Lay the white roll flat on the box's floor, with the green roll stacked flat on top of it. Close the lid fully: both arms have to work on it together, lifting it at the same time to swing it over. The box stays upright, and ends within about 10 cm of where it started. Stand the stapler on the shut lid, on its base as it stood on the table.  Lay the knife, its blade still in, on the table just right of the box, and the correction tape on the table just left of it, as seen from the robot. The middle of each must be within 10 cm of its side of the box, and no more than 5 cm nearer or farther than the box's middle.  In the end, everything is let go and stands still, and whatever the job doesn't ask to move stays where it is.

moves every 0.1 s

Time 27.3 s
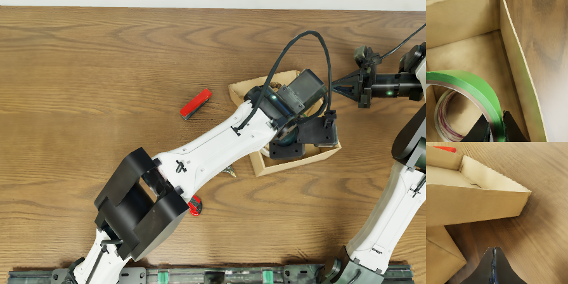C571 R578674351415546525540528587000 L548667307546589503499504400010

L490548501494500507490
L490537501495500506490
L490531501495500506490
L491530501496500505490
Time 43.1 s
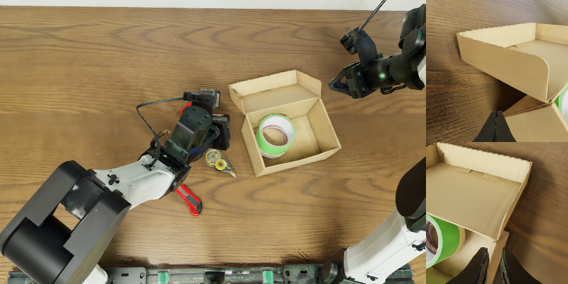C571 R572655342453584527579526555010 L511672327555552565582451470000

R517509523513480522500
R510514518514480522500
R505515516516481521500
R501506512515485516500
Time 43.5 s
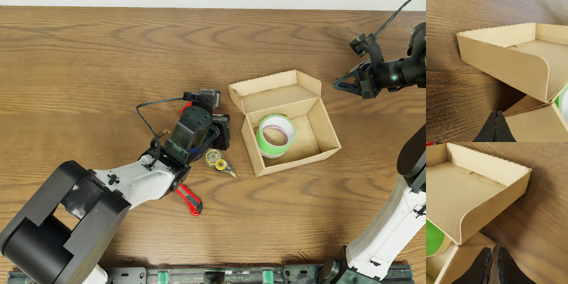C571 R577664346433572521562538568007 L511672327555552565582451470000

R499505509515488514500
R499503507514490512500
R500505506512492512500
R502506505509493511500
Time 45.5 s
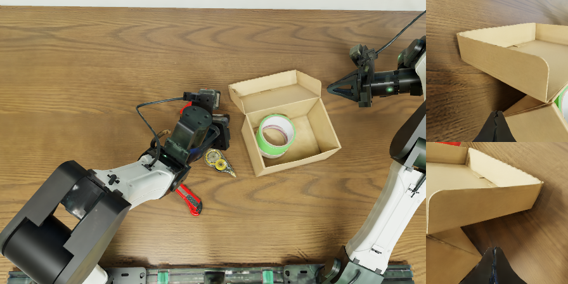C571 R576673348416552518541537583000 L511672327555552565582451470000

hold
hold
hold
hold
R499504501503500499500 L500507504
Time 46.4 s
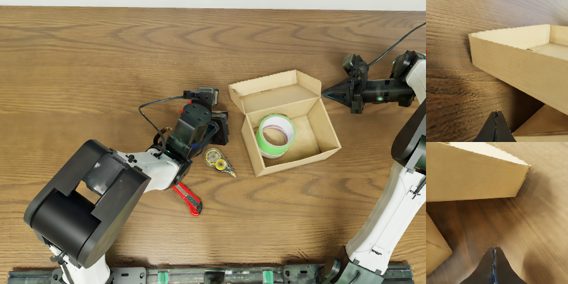C571 R577683350420554525543523587000 L511680333554552566582450473000

R489492501507501497500 L501526514
R487495504507500497500 L503525517
R486503504497500502500 L502519512
R485507503486501506500 L501512503
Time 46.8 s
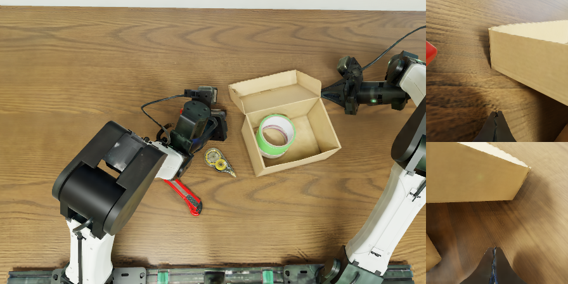C571 R575685352420554527543519588000 L511688338553553566582450473000

R487511506483501508500 L502501499
R488518507482501508500 L503498500
R491513504487501505500 L502499499
R494505504495501502500 L502499500
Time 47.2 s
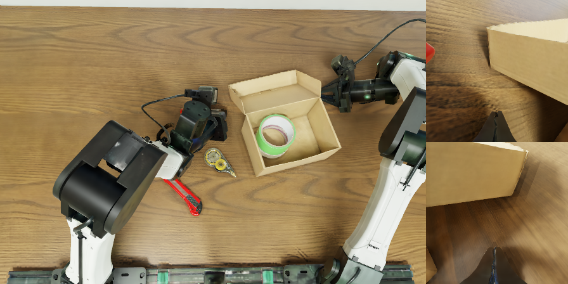C571 R573690353417552519542537583000 L511688338554552566582450472000

R495497503
R495497502
R496497502
R495496502
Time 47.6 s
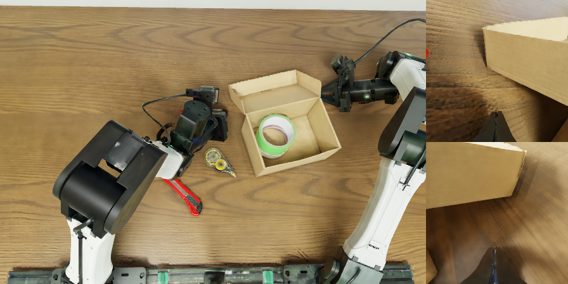C571 R572690353416552519542538582000 L511688338555552565582451470000

R496496502
R497497501
R491497499 L508501502
R484497496 L516501504
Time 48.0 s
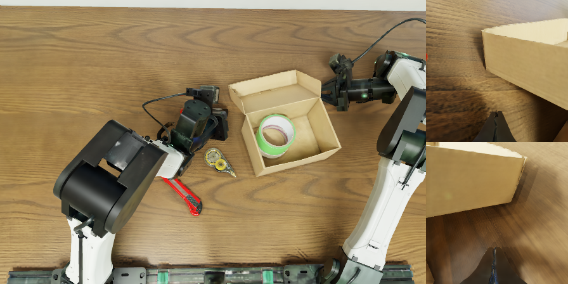C571 R570690354416551520542537583000 L512687339555551566582451470000

R477497491 L522501505
R473497489497499499500 L525504503
R482497491496499499500 L517504500
R493497493496500498500 L508504498498497501500
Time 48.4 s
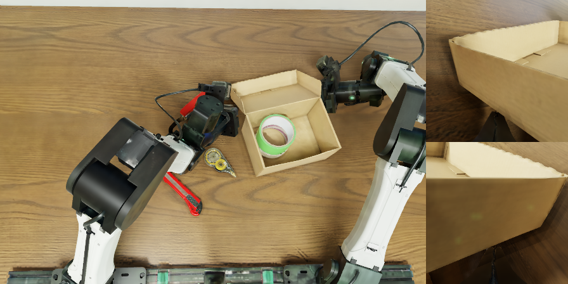C571 R562690352415550518540538583000 L519687341557551565581451468000

R499486501499502500500 L500494502497497499500
R499475506501504502500 L500483507496499497500
R499471511504506505500 L500478511496501494500
R497469514505507508500 L501472514497503490500
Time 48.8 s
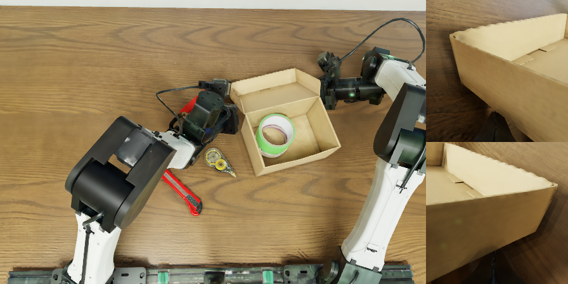C571 R562687355415548523543537582000 L518688342557555562581450470000

R495471512504508511500 L501469514497504488500
R494474510503508513500 L503470511496506487500
R493475507501508513500 L505471508496506487500
R493474505500507513500 L506471506496506488500
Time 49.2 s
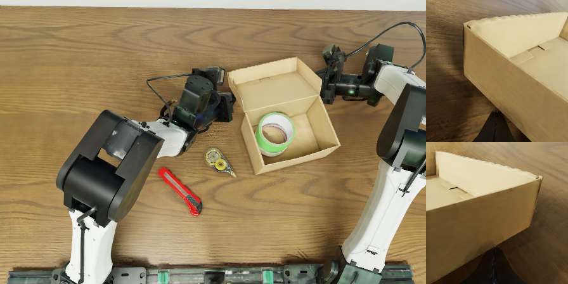C571 R561683361414537534547534582000 L517683347564551557575441469000

R494477500498505510500 L507476502497505491500
R495481497496503507500 L507480499498503493500
R496485496497501504500 L506483498499502495500
R497487497 L505484499499501496500
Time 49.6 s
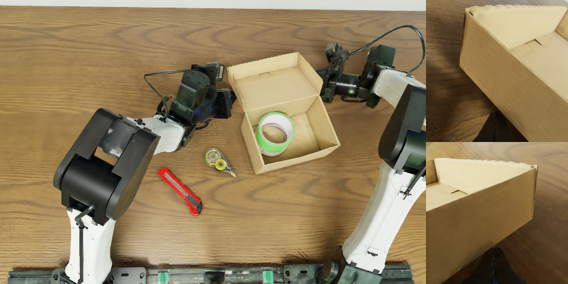C571 R561681361413533536548539579000 L517682347568550554571437469000

R497487498 L504485499500500497500
R497487498 L504485500500500497500
R498488498 L503485500501500497500
R498492499 L503486500
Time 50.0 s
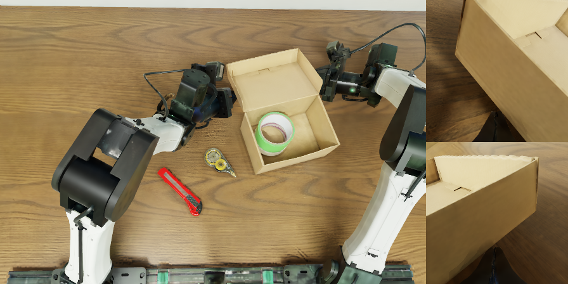C571 R560678361413532536547539579000 L518680347569549554570436469000

R499497499 L502490500
R499502499 L502495500
R500503499 L501498500
R500503499
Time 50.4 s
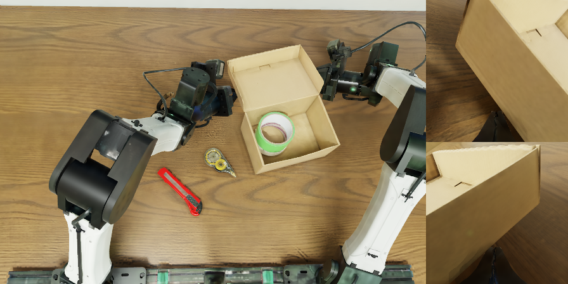C571 R560677361412532536547539579000 L518678347569548554570435469000

R500503499
R500503499
R501502500
R501502500
R501502501
R501502501
hold
R499509509 L497508510
R497516517 L494516521
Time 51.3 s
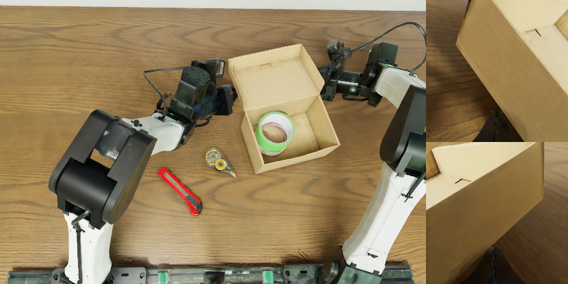C571 R560677361412532536547538580000 L518676349570547554569435468000

R496519525 L492521528
R495524527 L489535528497500502500
R496513522496501500500 L490529518496500504500
R498500518496502500500 L492519511495501504500
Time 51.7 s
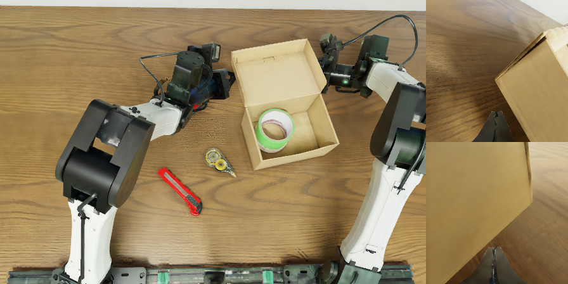C571 R557679368412531535545537581000 L517676359570544556568434468000

R500487516497502500500 L495504508496501504500
R499482515 L496495508497501503500
R498476514 L497487506499501503500
R497471512 L499476505
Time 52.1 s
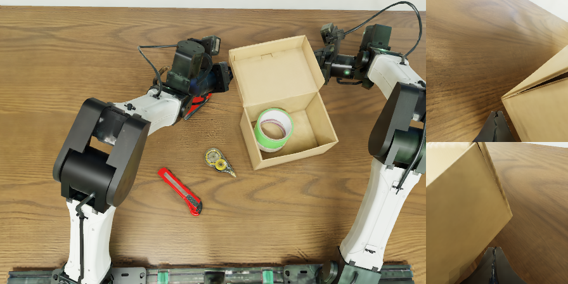C571 R556674371412532535546540579000 L516674360569549553569434471000

R498464509 L500466502
R499458506 L502460501503501501500
R502451502504501498500 L503460495503501501500
R504448499506501498500 L505462490503500501500
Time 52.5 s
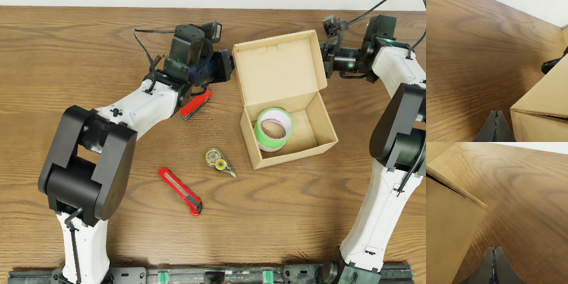C571 R555666370412533534546544577000 L516661360569548554569434470000

R506449494506501498500 L504469486
R507452489506501498500 L507476483
R509456482505500498500 L509484478
R510461474504500499500 L510490473
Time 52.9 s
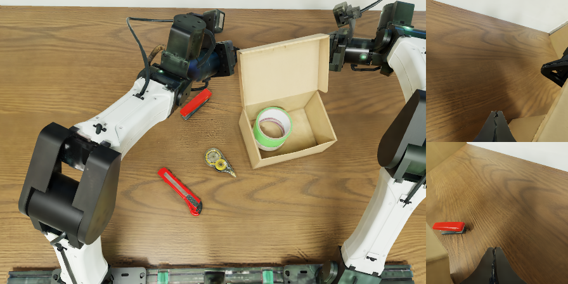C571 R556652365412533534546542578000 L517647356570545556568435467000

R512469471505500499500 L512494467497500502500
R512474469505500499500 L510498464496499502500
R513479468505500500500 L508505462495498503500
R513483467505500500500 L507509460495497504500
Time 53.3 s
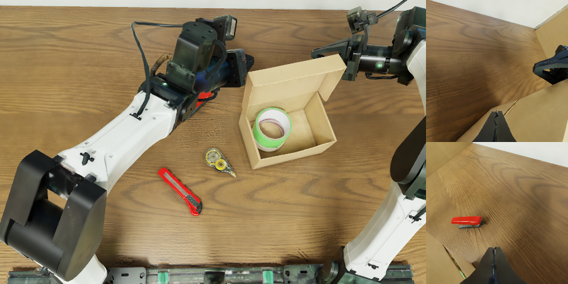C571 R558645354412534534546543578000 L523639344572543554566434464000

R513488466506500500500 L506515459495497504500
R514491466506500500500 L505519459495496504500
R514495465506500500500 L505525460495496504500
R514498464507500499500 L505527461496495504500
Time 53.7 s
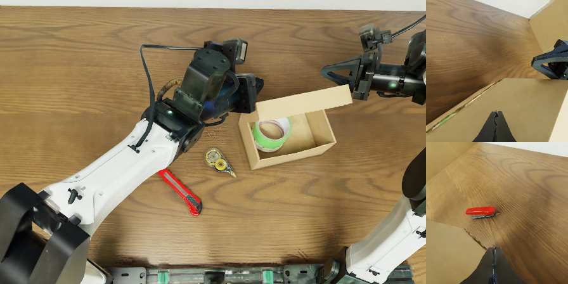C571 R561643341412533533546544577000 L527638330573544553566434464000

R514504464507500499500 L505532462496495504500
R514509464507500498500 L504536463497495504500
R511507477507500498500 L499534476496495504500
R511513478507500498500 L498539479496494505500
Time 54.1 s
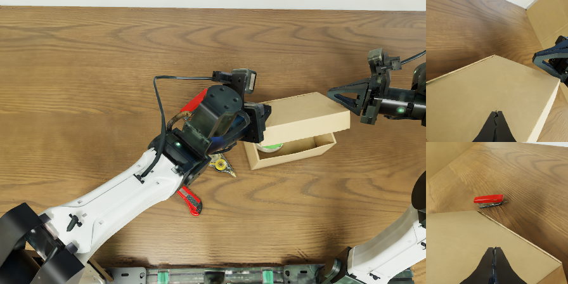C571 R564646330412532534546542578000 L530643319573544552565434464000

R511519475506499498500 L498541479497494505500
R510516479504500498500 L498537481497495505500
R510521483505500497500 L496540483496496505500
R508525483504500497500 L495539486497495504500
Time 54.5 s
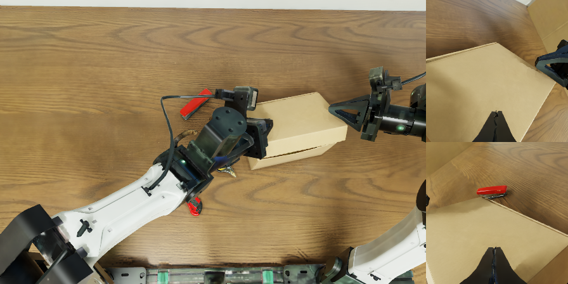C571 R566651323411531534545542579000 L532648313573543553565433464000

R509526484503500498500 L495543485497496505500
R509525488503500497500 L495546487496496506500
R508525492503500497500 L494547491496496507500
R506526492 L494550492495496508500
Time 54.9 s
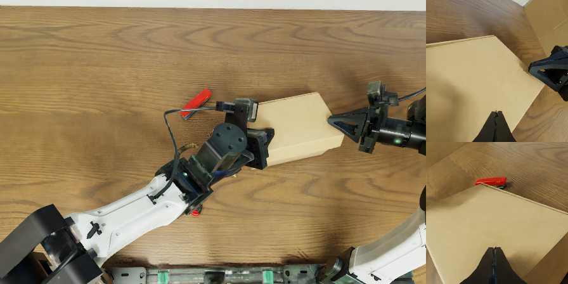C571 R567656320412531536546537581000 L533651310574540555564433463000

R506523493 L493549492494497509500
R506523495 L492546493494497508500
R506522496 L492542495495497507500
R506522496497500500500 L492544494495497508500
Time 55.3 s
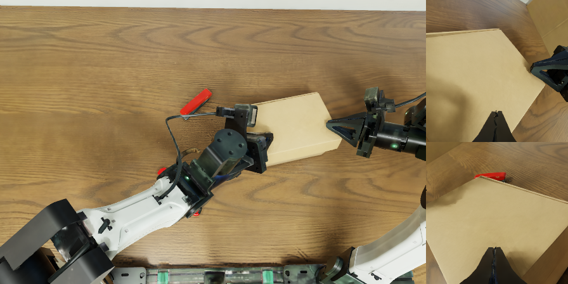C571 R567659318412531536545536582000 L533655309573540555564433464000

R506522496497500500500 L492545494495497508500
R505520497497501500500 L492541494495497508500
R505518497497501500500 L492540495495497508500
R505518497497501501500 L492540495495497508500
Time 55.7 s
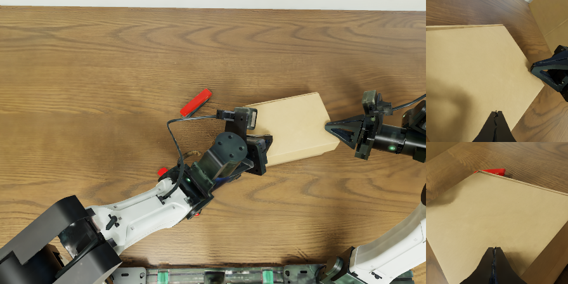C571 R567662318412531535545535582000 L533657308573541555565433464000

R505516497496501501500 L492539495495497508500
R505515497497501501500 L491538494495497508500
R505513497497501500500 L491535495495497507500
R505513498497501500500 L491535495495498507500
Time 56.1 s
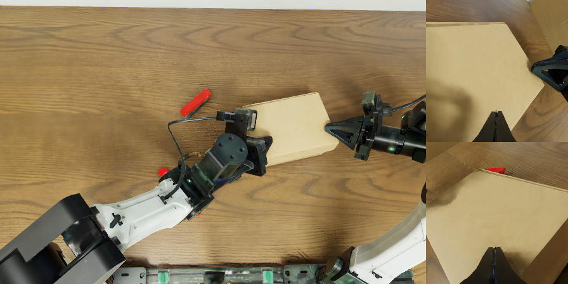C571 R567663318412531535545536582000 L533658308573541555565433464000

R504513498497501500500 L491535495495498508500
R505512498497501500500 L492535495495498508500
R503510497497501501500 L493528496496498506500
R502506498 L495515498498498504500
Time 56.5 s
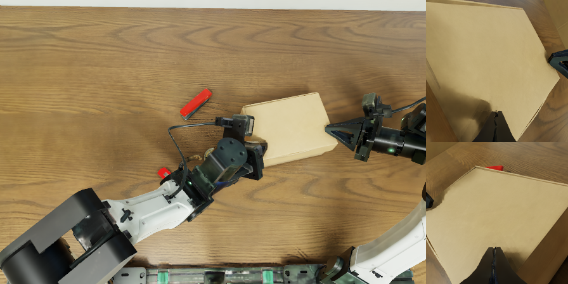C571 R568664318412530536546537581000 L532665307570546554568435467000

R501506498 L497507499
R501506498 L497507499
R500506498 L497507499
R500506497 L497506499
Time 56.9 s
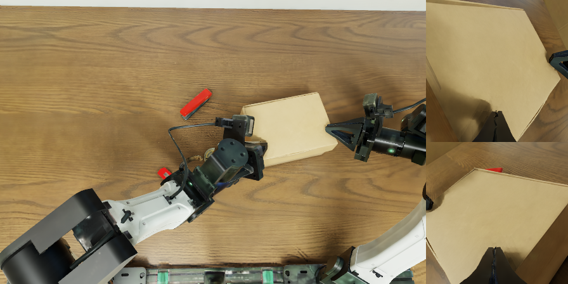C571 R568664318412529537546538580000 L532665307570546555569435467000

R500505497498498498500 L497506499
R500505497498498498500 L498506499
R500505498498498498500 L498506499
R500504498498498498500 L498506499
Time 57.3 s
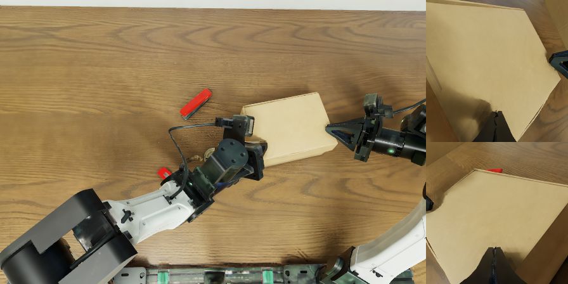C571 R568664318412529537546538580000 L532665307570546555569435467000

R500504498498498498500 L498506499
R500505498498498497500 L498505499
R500505498498498497500 L498505499
R500505498498498497500 L498505500
R500504498498498497500 L498505500
R499504498498498497500 L498505499
R500505498498498497500 L498504499
R499504497498498497500 L499504500
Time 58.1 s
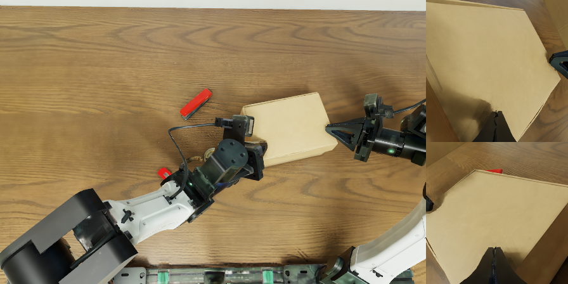C571 R568664318412528538546538580000 L532665307570546555569435468000

R499504497498498498500 L499503500
R499504497498498498500 L499503500
R500504498498498497500 L499503500
R500504498498498497500 L499503500
R500505498498498497500 L499503500
R500504498498498497500 L499503500
R499504498498498497500 L499503500
R500504498498498497500 L499503500
R499504497498498498500 L499503500
R505491499498498497514 L494492499499500500514
R510479500498498497507 L489481497499500500508
R499472497499499489509 L485476499500504506511
R487467498503501483505 L486473504503507511506
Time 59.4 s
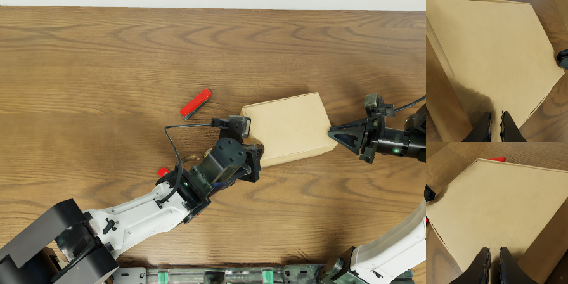C571 R569664316413538533547538580011 L528664305566554552573439470011

R484464498502503487500 L494472507506508507505
R472469492497503493506 L491472515508509506509
R465480489496504497506 L484470522509509506509
R457482484496504497500 L476469528509509507505
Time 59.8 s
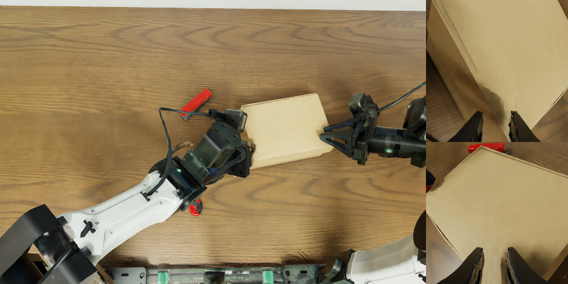C571 R562661313421552533553529580018 L520667307559566546581450468021

R467477489497504500500 L486466523511508503500
R467477489497505500507 L499451525514513498509
R463481488498504498507 L500446528515514498509
R455481482497503496500 L495446532515515500505
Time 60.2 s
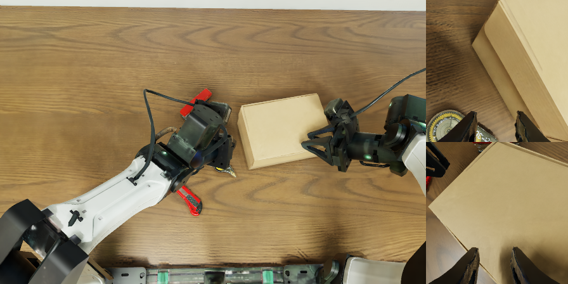C571 R552660308427561532556526578025 L510669311552575541585460465030

R466480487498503499500 L502447527515513497500
R468483487497504498508 L503450527515514497510
R463486485497504497508 L499454527514515500509
R456485481498503495500 L494456532514515502500
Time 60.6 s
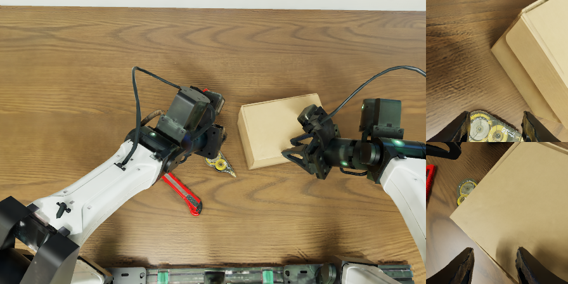C571 R541660304434569531559522578033 L504668315549579537585468458039

R468483487498504498500 L501456529515513499500
R470486487497505498508 L500458529515513499509
R466489485498504496508 L496461529514514501509
R458488481499503495500 L491462534515514503505
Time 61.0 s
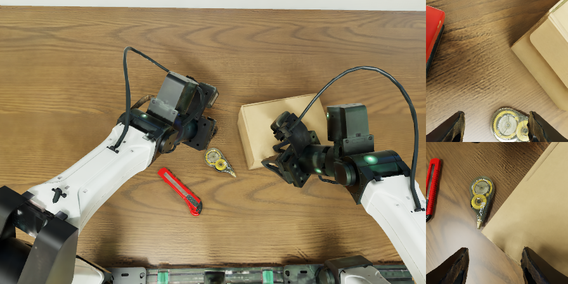C571 R530660299442576529562518577040 L497668320544583534583476451048

R470487487499504497500 L498460531515513500500
R472488488499506497507 L498462531515513501509
R467488486499505496507 L494465533515514502509
R458486483499504495500 L488468537515514504505
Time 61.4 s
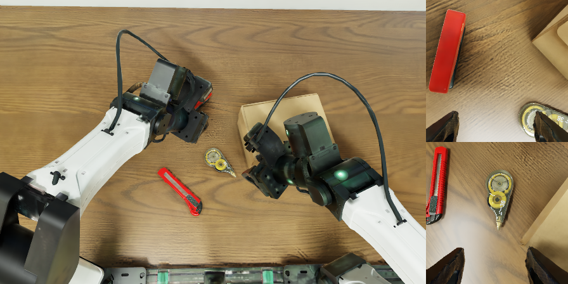C571 R521662293452583527564513576047 L491669324539587530581484443056

R469482492501504498500 L494466533515512501500
R468481495501506498508 L497468532516512501509
R464481491500505497508 L497472532515512503509
R455482486499503496500 L493476533515513505500
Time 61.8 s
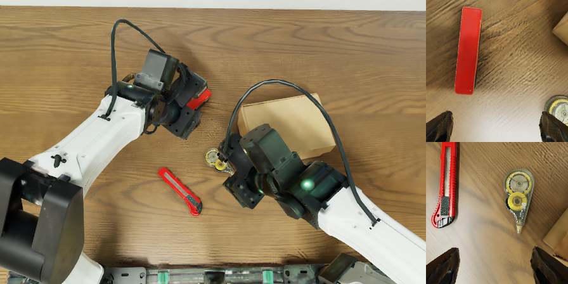C571 R511664288462589526566506575054 L486672327535589528576491435065

R466481493500504500500 L496474531515510503500
R466483493501505501507 L500474529515508500500
R466484491500504500507 L504475527514505497500
R463485489499503500500 L505477527513504496500
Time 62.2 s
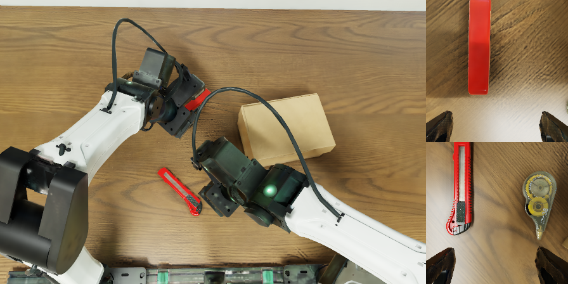C571 R502665285471592525567501574061 L483675329532591528572496431065

R466484491500503502500 L505478525512503495500
R471483493500503503500 L505478523512503495500
R476485494500502504500 L505476521511502495500
R479487495499502505500 L505475518510502495500
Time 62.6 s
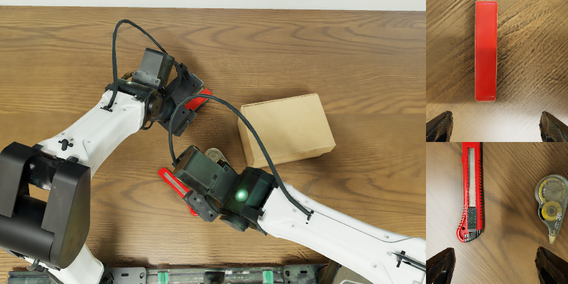C571 R497667283477594526569496573061 L483676331532590529572497431065

R481488495499501506500 L506474518510502495500
R481487495499501506500 L506473518510502495500
R480487495499500507500 L507473518510502495500
R479487495499500507500 L507473518510502495500
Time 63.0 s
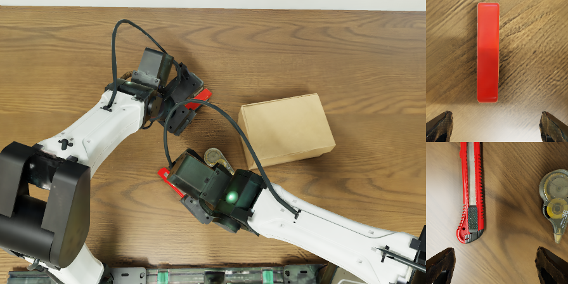C571 R497670282481595526570495572061 L483676332532590530572498431065

R479487496499499507500 L507474515509502496500
R480484496500499508500 L507476513508502496500
R480481497500499509500 L506477511507502496500
R481480497500499509500 L504481507505501497500
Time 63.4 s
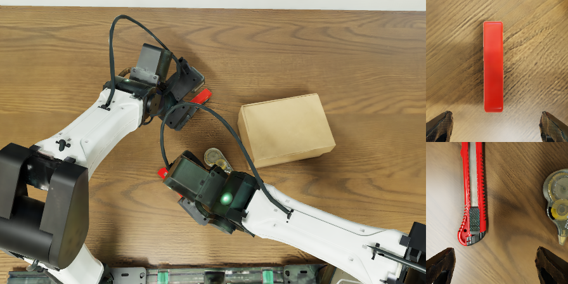C571 R496671282482595526570494572061 L484673335535587534571500429065

R482480497499499509500 L503486504503501498500
R482480497499499509500 L502493502
R482480497499499509500
R485484496499499508500 L499502498
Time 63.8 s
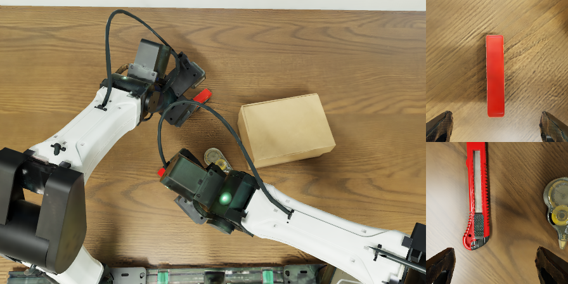C571 R493669282479594527570496571061 L485670336537586536570500429065

R491488496499499506500 L499502498
R495491497499499504500 L499502498
R496492499500500503500 L499502498
R498494500 L499502498
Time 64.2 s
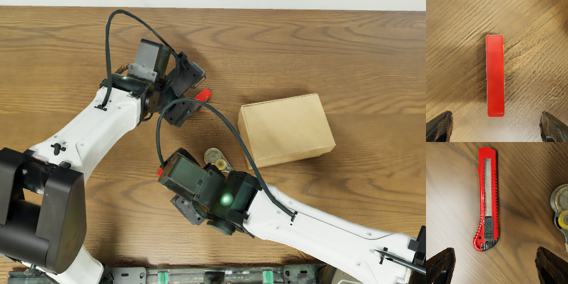C571 R491667281475593526570499572061 L485670336537586536570500429065

R500498500 L499502498
L499501499
L499501499
hold
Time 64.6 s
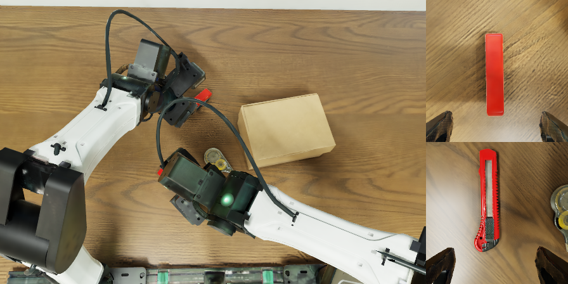C571 R491666281474593526570499572061 L485670336536586536570500429065

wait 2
R496509503 L506505506500499500500
R490519506 L512509512
R485531509 L517519519500498500500
R485545509498499496500 L520531524499497500500
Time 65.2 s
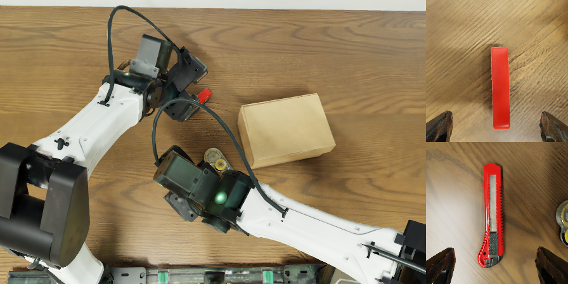C571 R486670284471592527570501572061 L487670340538584539570501429065

R486547508498499495500 L520541519497496501500
R490549505498499496500 L514545511496496502500
R493548504498499496500 L508546506497496502500
R500549500498499496500 L504546502497497502500
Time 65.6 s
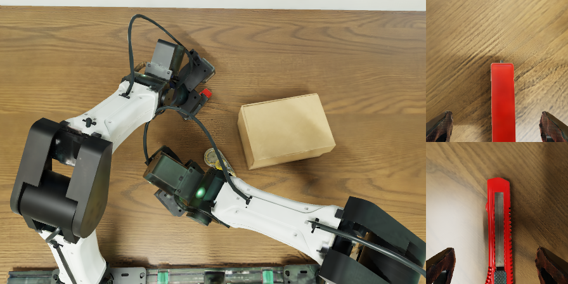C571 R480681288470591528570501572061 L491679346538583540571502430065

R507552497497499494500 L502550496496497502500
R513542494497499494500 L500545490494498503500
R516532492497499493500 L499536488493498503500
R515523493497499494500 L500526490495498503500
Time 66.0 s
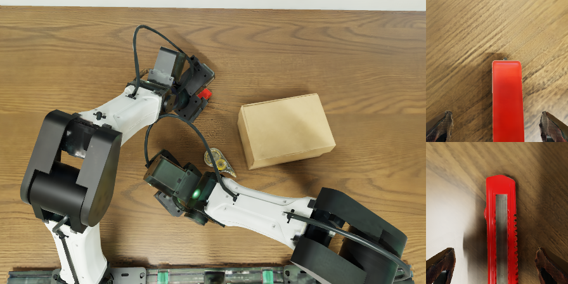C571 R479687288470591528570501572061 L491685346537584540572502430065

R513520494497499494500 L501522492495498502500
R513520494497499494500 L501522492495498502500
R513520494498499494500 L501522491495498502500
R512518494498499495460 L500520492496498502460
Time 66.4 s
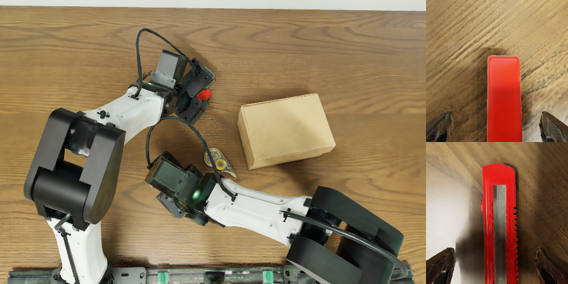C571 R481690287472592526569501572050 L491689345536585539572501431055

R507511497499500497460 L500513495497499502460
R505507499500500497460 L499505499499499501460
R506507499500500497475 L500501501500500500474
R506507499500500497476 L500499501500500500480
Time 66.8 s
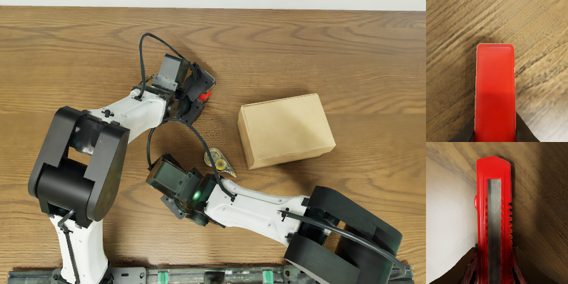C571 R481691286472593525569501572025 L491691344535586537573500431021

R506506499500500497476 L500499501500500500480
R506506499 L500499501500500500480
R505506499
R505506499
R505494500 L499488500
R505482500 L497476499
R503463500 L489459494
R499446502 L482441491503500499490
